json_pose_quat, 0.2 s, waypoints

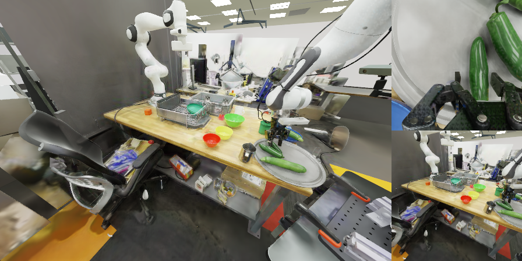R 459 -163 26, -30 10 -95, 40 92 -2, 50. Camera 200 522 468, 75 -39 -54, -45 -89 2
{"arm": {"position": [0.459, -0.163, 0.026], "rotation": [0.158, -0.203, -0.966, -0.021], "gripper": 0.050}}

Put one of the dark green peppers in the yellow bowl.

{"arm": {"position": [0.455, -0.158, 0.023], "rotation": [0.154, -0.202, -0.967, -0.033], "gripper": 0.051}}
